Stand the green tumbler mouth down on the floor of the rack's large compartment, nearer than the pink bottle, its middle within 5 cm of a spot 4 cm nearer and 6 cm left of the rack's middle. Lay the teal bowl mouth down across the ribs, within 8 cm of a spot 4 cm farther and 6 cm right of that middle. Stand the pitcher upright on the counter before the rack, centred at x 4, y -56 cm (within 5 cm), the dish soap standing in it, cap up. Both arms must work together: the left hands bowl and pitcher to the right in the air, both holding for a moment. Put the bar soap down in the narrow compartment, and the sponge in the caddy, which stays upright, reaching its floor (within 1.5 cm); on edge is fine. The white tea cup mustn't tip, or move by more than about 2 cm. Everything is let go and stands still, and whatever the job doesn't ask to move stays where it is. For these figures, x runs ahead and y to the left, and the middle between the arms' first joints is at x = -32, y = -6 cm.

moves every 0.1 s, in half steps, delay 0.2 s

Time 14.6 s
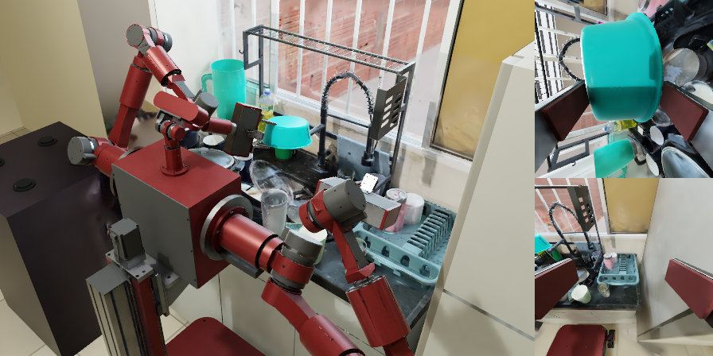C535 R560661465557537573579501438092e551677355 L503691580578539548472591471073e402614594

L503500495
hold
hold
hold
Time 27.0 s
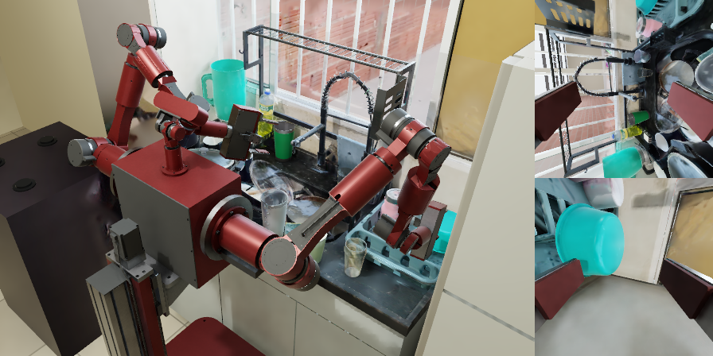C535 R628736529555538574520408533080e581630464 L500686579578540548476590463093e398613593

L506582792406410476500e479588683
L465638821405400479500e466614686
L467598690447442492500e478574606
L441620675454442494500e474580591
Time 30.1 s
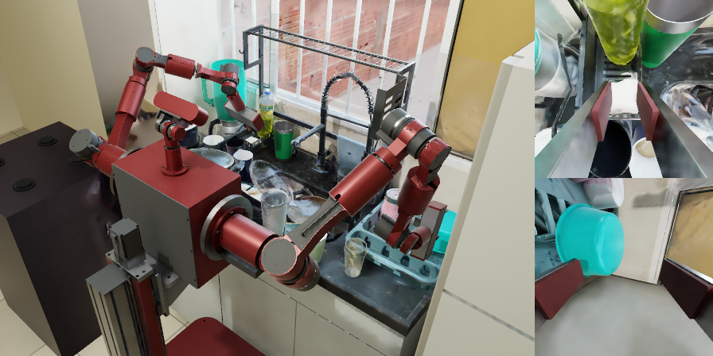C535 R628736529555538574520408532080e581630464 L479745685526584548577512437026e386653649

L498510501
hold
hold
hold
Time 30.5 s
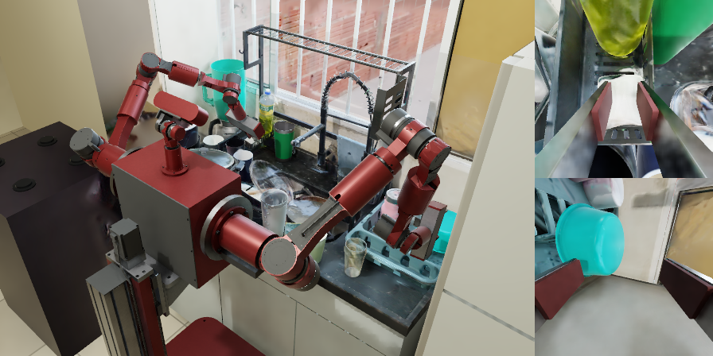C535 R628736529555538574520408532080e581630464 L480751686526584548577513437026e388657651

L502500499
L502502499497498500500
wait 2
L497500503
L495500507
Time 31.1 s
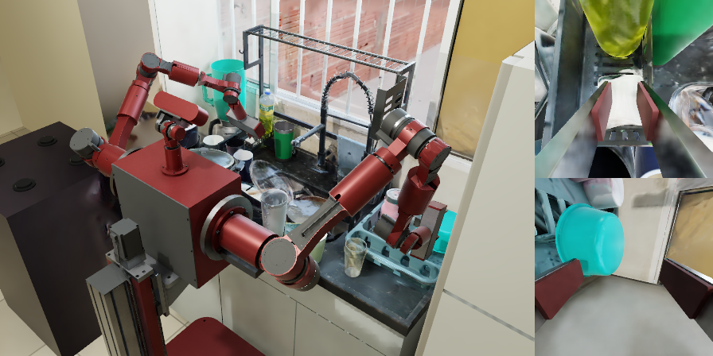C535 R628736529555538574520408533080e581630464 L480751687526584548577511438026e388658651

L495498507
L495500507
L497500505
L497500505
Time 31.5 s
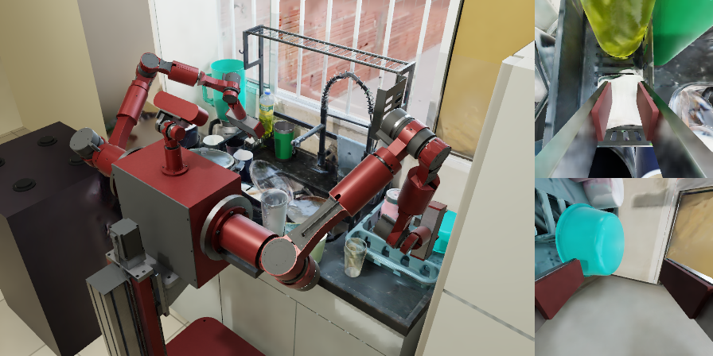C535 R628736529555538574520408533080e581630464 L480751687526584547577511437026e388658651

L495500504
L497500503
L497500503
L495500504
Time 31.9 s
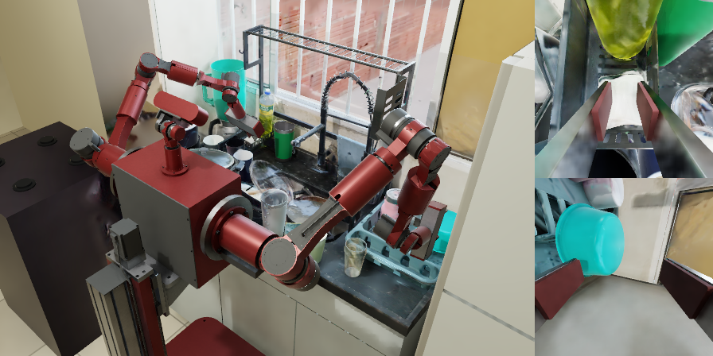C535 R628736529555538574520408533080e581630464 L479751688526584547577511437026e387658651

L497500505
L498500504
L495500504
L495500504
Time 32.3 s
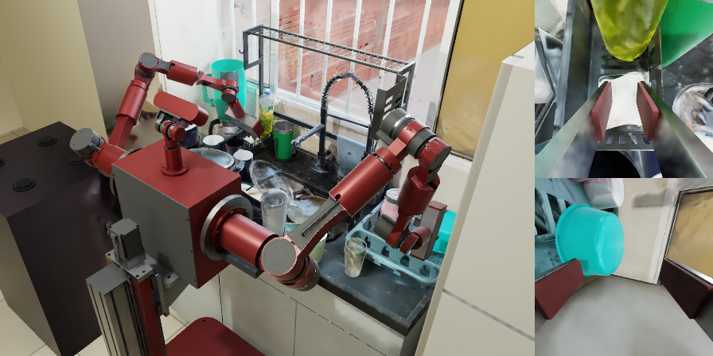C535 R628736529555538574520408533080e581630464 L479750689526584547577511437025e386658652

L497500505
L497500505
L497500503
hold
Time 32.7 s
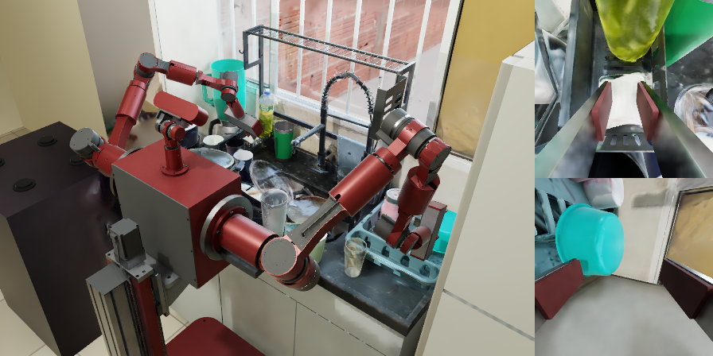C535 R628736529555538574520408533080e581630464 L478750690526584547577511437025e386658652

hold
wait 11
L502496499500500500512
L502490499503502500512
L500488497503502500526
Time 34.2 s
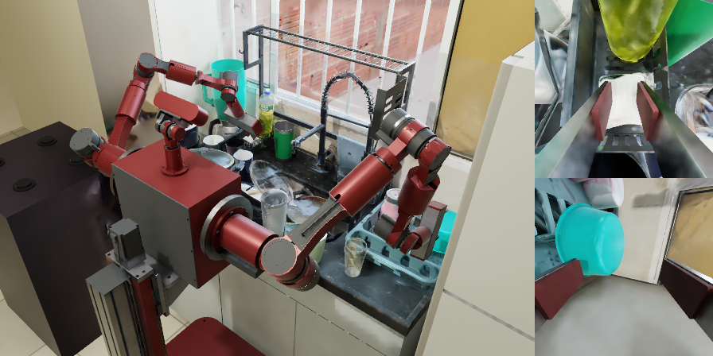C535 R628736529555538574520408533080e581630464 L477750690526584547577511437036e385658652

L498488494500500500523
L497494497500500500505
hold
hold
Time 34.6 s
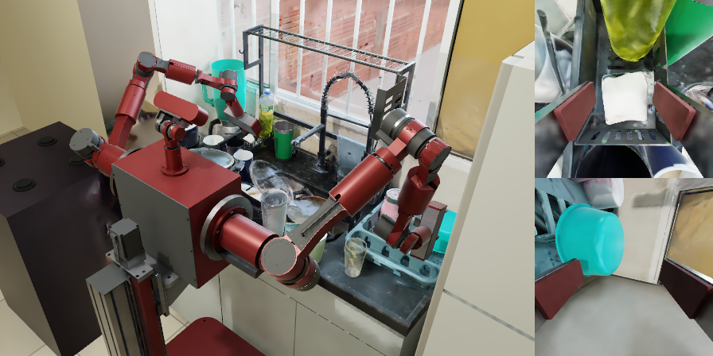C535 R628736529555538574520408533080e581630464 L477749689526584548577512437060e385657651

hold
L503500500
L501502502
L500504500
L500506500
L500506500
L500506500
L501506502
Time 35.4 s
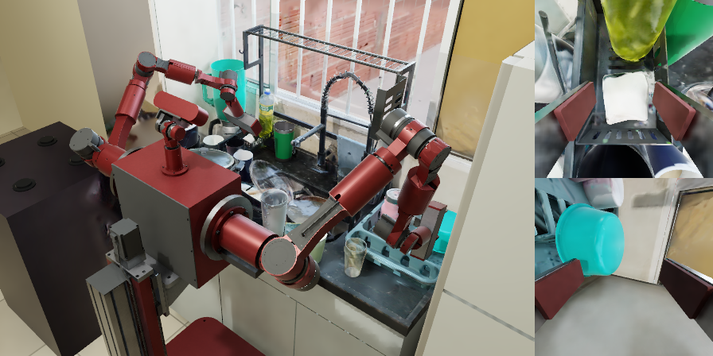C535 R628736529555538574520408533080e581630464 L477749689526584548577513437060e385657652

L501506502
L500504500
L500504500
L501506502
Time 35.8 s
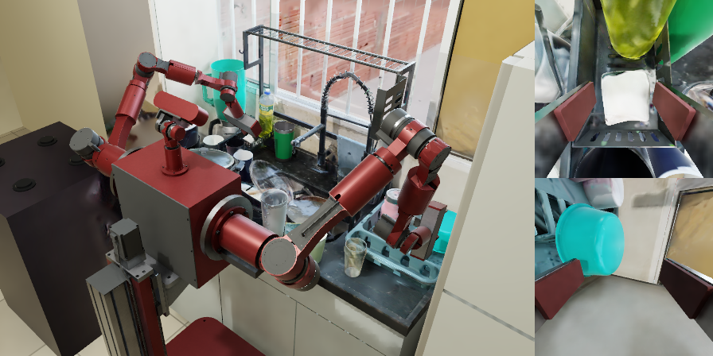C535 R628736529555538574520408533080e581630464 L477750690525584548577513437060e385658652

L501506502499498498500
L500506500
L500506500
L501506502
